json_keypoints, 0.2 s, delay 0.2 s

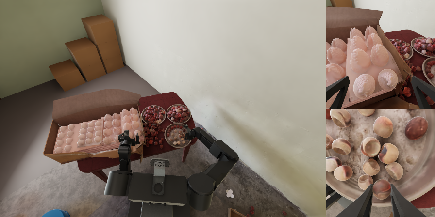R 483 -218 46, 7 31 -95, 60 -77 -21, 28. L 364 247 284, 93 2 -36, 3 -100 1, 99. Camera -110 -20 1204, 63 4 -78, 7 -100 1
{"right": {"points": [474.9, -254.4, 159.6, 468.5, -199.2, 50.6, 497.2, -236.2, 40.7]}, "left": {"points": [252.4, 244.8, 327.0, 365.8, 187.8, 284.2, 362.8, 306.9, 283.3]}}

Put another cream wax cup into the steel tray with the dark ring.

{"right": {"points": [475.2, -251.6, 157.6, 469.5, -197.9, 48.3, 495.8, -231.0, 39.2]}}
